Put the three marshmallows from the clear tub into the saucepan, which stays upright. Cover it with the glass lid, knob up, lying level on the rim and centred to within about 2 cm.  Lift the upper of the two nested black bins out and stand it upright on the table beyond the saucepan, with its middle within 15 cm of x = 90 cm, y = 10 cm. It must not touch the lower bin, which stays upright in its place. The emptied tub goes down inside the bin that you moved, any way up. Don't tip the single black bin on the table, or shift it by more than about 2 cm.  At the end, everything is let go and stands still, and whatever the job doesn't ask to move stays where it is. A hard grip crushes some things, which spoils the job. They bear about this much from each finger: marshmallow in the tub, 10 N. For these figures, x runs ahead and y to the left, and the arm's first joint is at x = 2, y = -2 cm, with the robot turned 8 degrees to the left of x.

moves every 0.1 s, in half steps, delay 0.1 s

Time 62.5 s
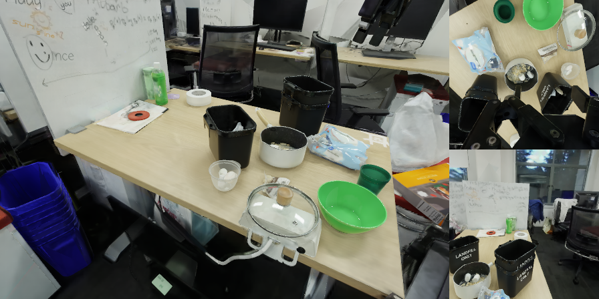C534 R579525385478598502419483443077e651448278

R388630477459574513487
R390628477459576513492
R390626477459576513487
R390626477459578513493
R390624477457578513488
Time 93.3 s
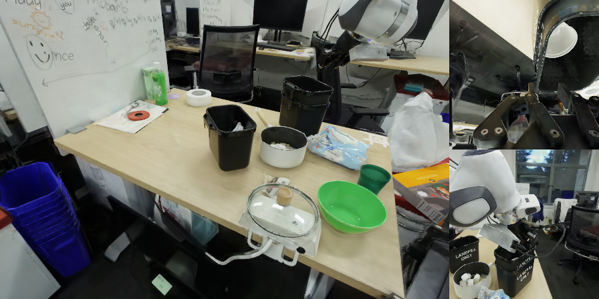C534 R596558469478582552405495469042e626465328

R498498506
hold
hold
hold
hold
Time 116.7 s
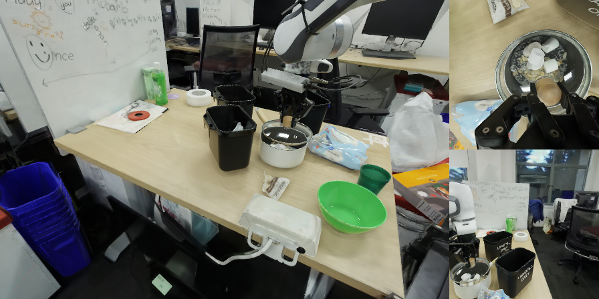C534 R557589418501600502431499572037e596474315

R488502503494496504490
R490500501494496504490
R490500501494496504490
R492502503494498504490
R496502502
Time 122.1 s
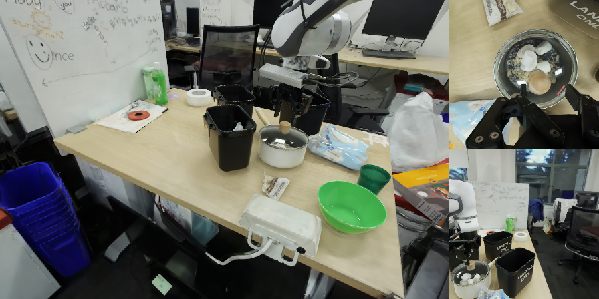C534 R554584420497600502429497570063e597473316

R508394495496504494500
R508426497496504494500
R508462499497504492500
R506484502497504490500
R506494504497504490500
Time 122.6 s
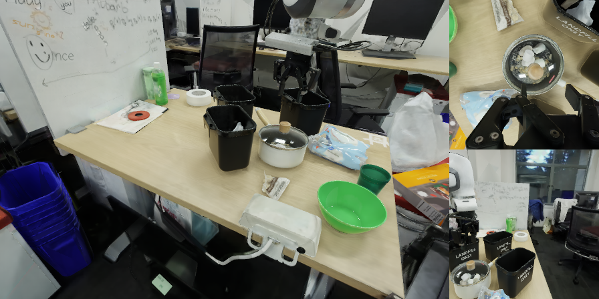C534 R555567418495600500428496570063e603467313

R506496504497504490500
R506496506499504492500
R505496508499504492500
R503496508499504492500
R501498508500502494500
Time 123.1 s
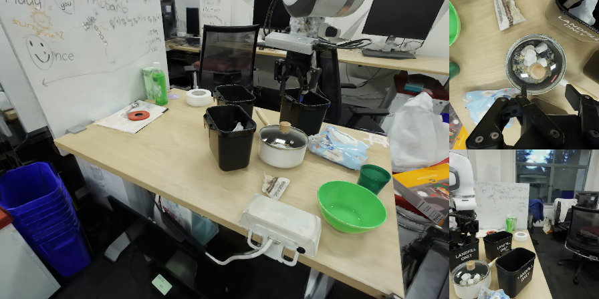C534 R555566418497600500429498570063e603467313

R501502508
R500504506
R500504504
hold
hold
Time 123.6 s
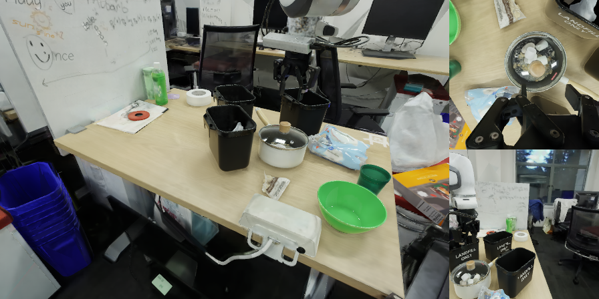C534 R555567419500600500430500571063e601468313

hold
hold
hold
hold
hold
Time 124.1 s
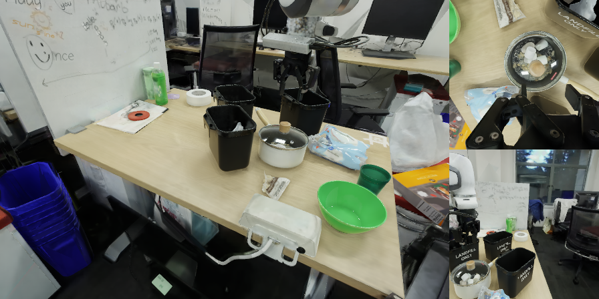C534 R555567419500600500430500571063e601468313

hold
hold
hold
hold
hold
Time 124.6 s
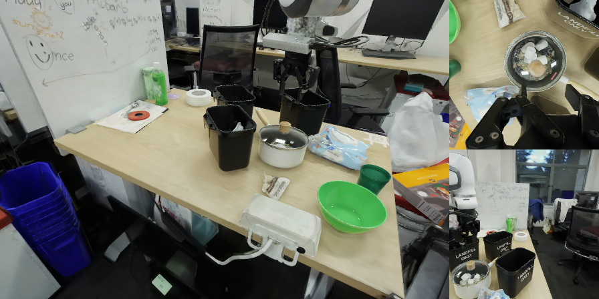C534 R555567419500600500430500571063e601468313

hold
hold
hold
hold
hold
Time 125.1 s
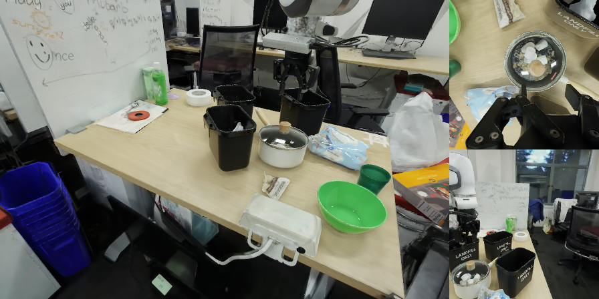C534 R555566419500600500430500571063e601468313

done
